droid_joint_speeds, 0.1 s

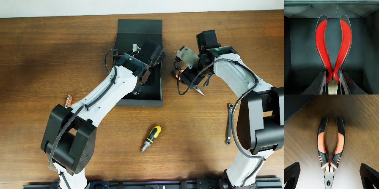R joints 9 113 79 -42 -10 -35, 415 -159 66, 22 21 -95, 71 -70 1, 78. L joints -34 111 87 -48 -11 -29, 384 33 118, 36 -2 -93, -5 -100 0, 21. Camera 28 29 896, 35 0 -94, -3 -100 -1

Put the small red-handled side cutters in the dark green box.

[-0.01, -0.02, -0.03, 0.03, 0.00, 0.00, 0.20, 0.01, 0.22, -0.43, 0.73, 0.02, 0.05, 1.00]
